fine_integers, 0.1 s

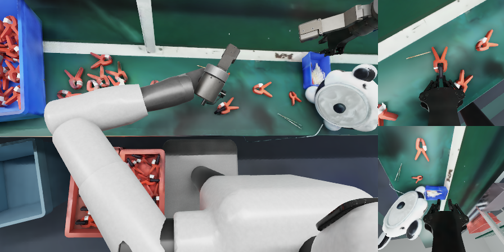R 468 -292 196, 16 -19 -97, 98 13 14, 26. L 375 25 26, 24 -25 -94, -52 -85 9, 11. Camera 150 195 718, 13 -10 -99, -2 -99 10
46820,-29162,19558,19171,21619,-537,2560,37520,2541,2609,28207,-7671,4559,1063

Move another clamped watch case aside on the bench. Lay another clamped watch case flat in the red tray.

46812,-29176,19550,19176,21617,-552,2590,37494,2505,2714,28205,-7672,4585,0
